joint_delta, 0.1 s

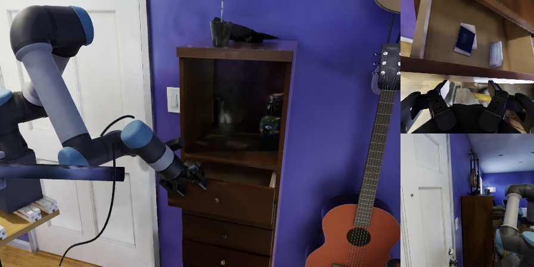R joints -276 -43 99 -161 -54 -113, 709 206 -27, 29 56 -78, 85 23 47, 70. Camera 1214 -542 493, -51 79 -35, 84 54 0

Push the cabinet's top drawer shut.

R561504510447483570499
